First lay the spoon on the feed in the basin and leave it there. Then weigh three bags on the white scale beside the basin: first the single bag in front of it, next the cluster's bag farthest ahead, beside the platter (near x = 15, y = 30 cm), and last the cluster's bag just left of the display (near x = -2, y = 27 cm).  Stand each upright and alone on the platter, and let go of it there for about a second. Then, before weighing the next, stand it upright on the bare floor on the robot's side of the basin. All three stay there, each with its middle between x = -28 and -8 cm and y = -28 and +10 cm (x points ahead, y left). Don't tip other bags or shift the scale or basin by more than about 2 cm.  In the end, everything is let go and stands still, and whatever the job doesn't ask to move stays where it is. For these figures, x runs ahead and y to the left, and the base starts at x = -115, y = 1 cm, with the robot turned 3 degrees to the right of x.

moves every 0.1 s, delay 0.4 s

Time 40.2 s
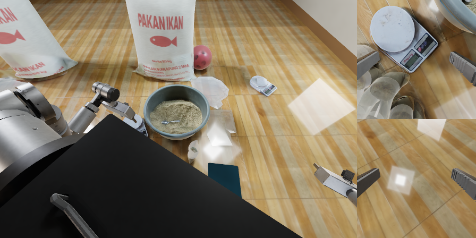C555 R662674300539568562582504443092e595631192 L422690383510598518589500454092e395627302 E534554

L453516520500505500500
L473530512
L492540505
L499533501
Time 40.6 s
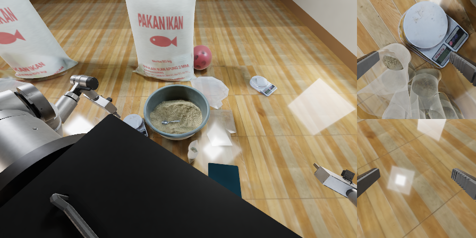C555 R662674300539568562582504443092e595631192 L400690391512598517584499446092e384619308 E534554

L500521500
L500510500
L500503500
hold
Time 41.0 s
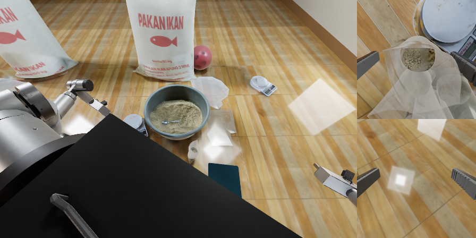C555 R662674300539568562582504443092e595631192 L386704396512598516582499443092e382616314 E534554

hold
hold
hold
L501508498
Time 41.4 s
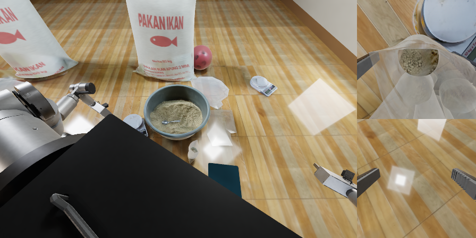C555 R662674300539568562582504443092e595631192 L386708397512598517582499443092e383617315 E534554

L502516495
L502519496
L501518498
L501517500
L500518500
L500517501
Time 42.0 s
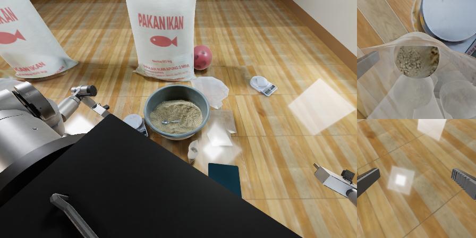C555 R662674300539568562582504443092e595631192 L386712396512598517582500443092e385618315 E534554

L501517501
L501515500
L501513500
L501507501
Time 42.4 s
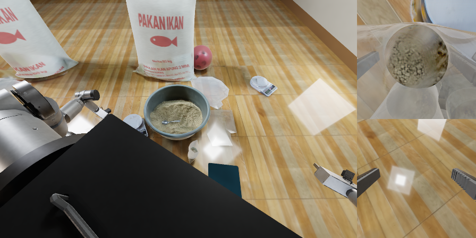C555 R662674300539568562582504443092e595631192 L386720395512598517582500443092e387618317 E534554

hold
hold
hold
hold
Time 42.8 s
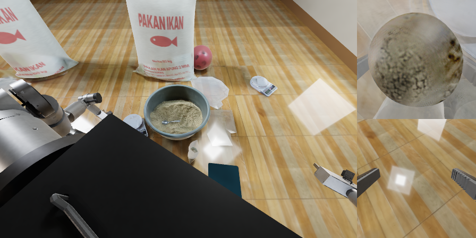C555 R662674300539568562582504443092e595631192 L386726395512598517582500443092e390618320 E534554

L500500500500500500460
L500500500500500500460
L500501500500500500460
L499501500500500500460
L500500500500500500460
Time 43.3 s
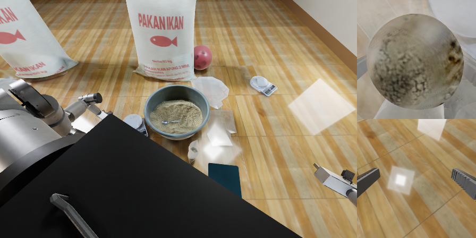C555 R662674300539568562582504443092e595631192 L386726395512598517582500443092e390618320 E534554

L500500500500500500460
L500500500500500500460
L500501500500500500460
L500492500
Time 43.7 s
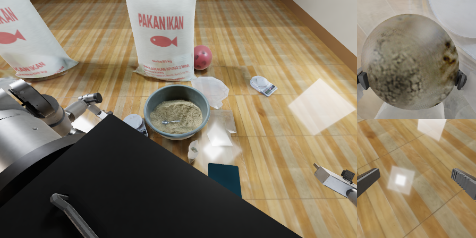C555 R662674300539568562582504443092e595631192 L386726395512598517582500443064e390618320 E534554

L501482501
L501472501
L501465501
L513472504500498500490
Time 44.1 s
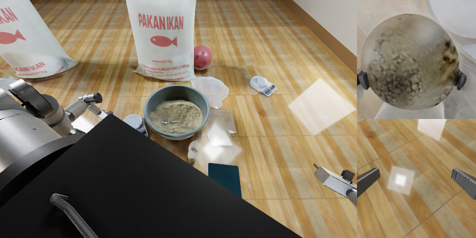C555 R662674300539568562582504443092e595631192 L387726396512598517582500443063e390618320 E534554

L526480507500495500490
L540492510500494500490
L549502512500492500490
L545503511500493500490
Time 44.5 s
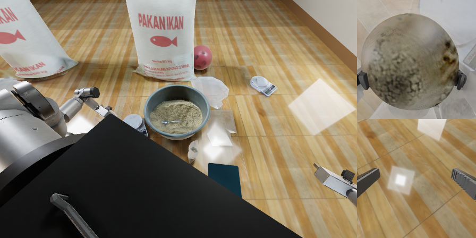C555 R662674300539568562582504443092e595631192 L389714396512598517582500443063e387619316 E534554

L538502510500495500490
L526501507500496500490
L516500505501497500490
L508501503
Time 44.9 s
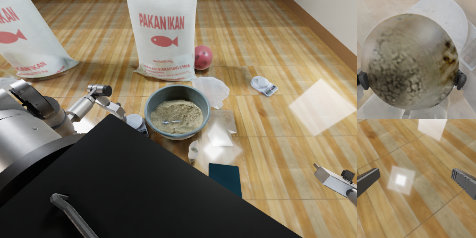C555 R662674300539568562582504443092e595631192 L406711400510598517588499453063e394622317 E534554

L502500501
hold
hold
L500507501
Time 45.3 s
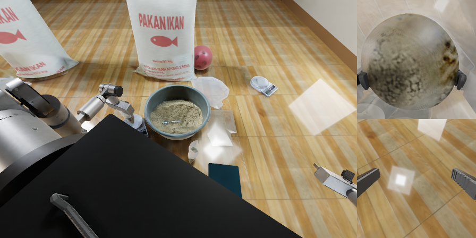C555 R662674300539568562582504443092e595631192 L415712403509598518591500458063e401623319 E534554

L500513501
L500511500
L500508500
L500505500500501500524
L500501500500501500524
